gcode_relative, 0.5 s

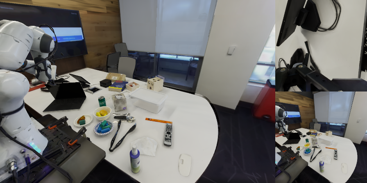R 648 -469 239, 32 -64 -70, -43 56 -71, 88. Camera -636 33 678, 47 -75 -47, -85 -52 -3

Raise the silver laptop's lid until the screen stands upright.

G91 G1 X24.4 Y-31.5 Z-0.6
